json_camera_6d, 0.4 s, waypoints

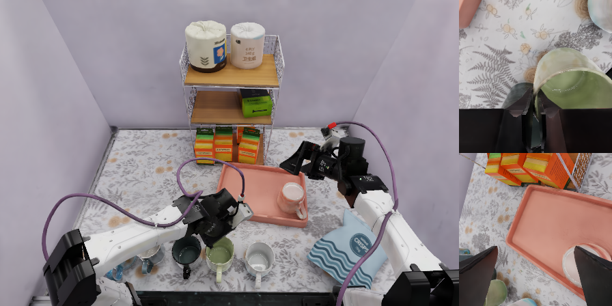R 204 40 781, -55 -28 79, 78 16 60, 90. L -46 266 764, 27 44 85, 52 68 -52, 5. Camera 862, 0 -64 -77
{"right": {"position": [0.204, 0.040, 0.781], "rotation": [0.296, -0.946, -0.133, 0.784, 0.161, 0.600], "gripper": 0.090}, "left": {"position": [-0.046, 0.266, 0.764], "rotation": [0.811, -0.584, 0.043, 0.517, 0.680, -0.519], "gripper": 0.005}}

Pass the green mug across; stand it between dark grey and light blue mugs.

{"right": {"position": [0.220, 0.066, 0.814], "rotation": [-0.031, -0.997, -0.068, 0.918, -0.055, 0.393], "gripper": 0.090}, "left": {"position": [-0.042, 0.281, 0.782], "rotation": [0.805, -0.593, 0.025, 0.516, 0.679, -0.522], "gripper": 0.000}}
